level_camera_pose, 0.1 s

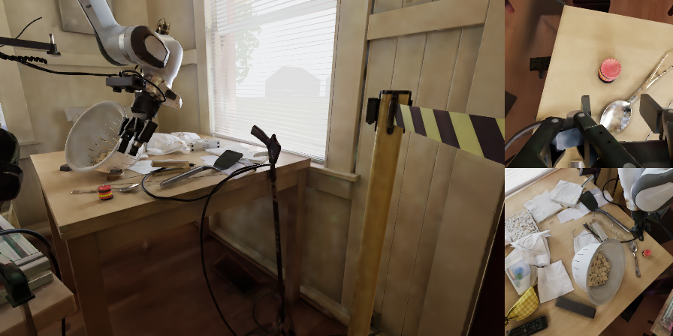R -347 160 723, -32 85 -43, -81 0 59, 54. Camera 283, 0 28 96, 100 0 0
R413540431468585457419500559054

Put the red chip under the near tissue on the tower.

done
